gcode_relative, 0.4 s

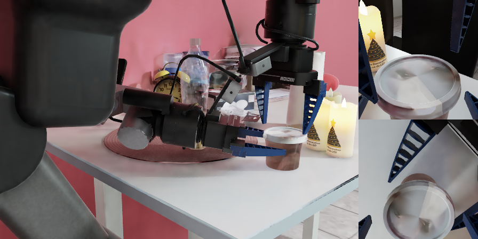R 341 -183 90, -1 0 -100, 12 99 -1, 94. L 339 -170 44, 62 -78 -12, -78 -62 1, 100. Camera -286 -585 270, 65 73 -24, 75 -67 0

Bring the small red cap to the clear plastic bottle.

T1 G91 G1 X2.0 Y0.3 Z64.6 A0.1 B-0.3 C0.0 S95.4
T2 G91 G1 X-18.2 Y36.8 Z68.7 A3.8 B3.4 C1.2 S60.0
